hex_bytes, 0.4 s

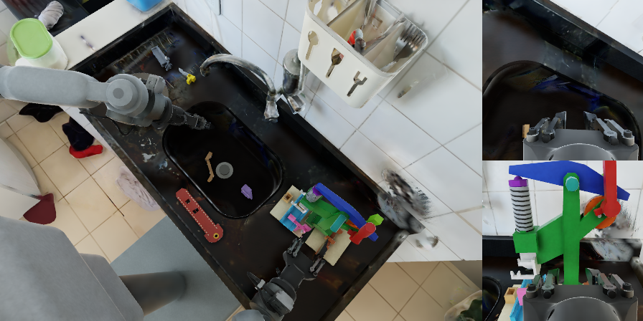R 208 795 74, 62 34 71, 75 0 -66, 44. L -99 794 401, 56 81 18, 77 -43 -47, 29. Camera 1080, 0 94 34, 100 0 0

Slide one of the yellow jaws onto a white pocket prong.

8008008008008008007E68B45D983391782584AA9A
